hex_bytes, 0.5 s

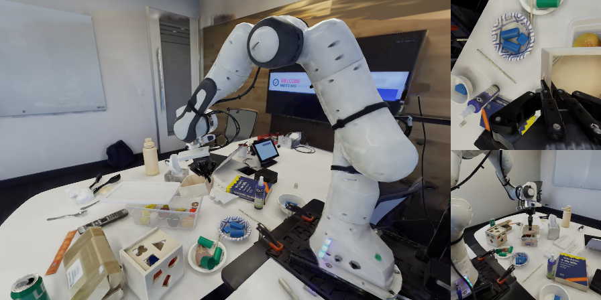R -64 437 800, 30 95 -5, -94 31 14, 6. Camera 658, 1 34 94, 100 -3 0

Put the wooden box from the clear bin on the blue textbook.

53864F8E06C98138C3FFF
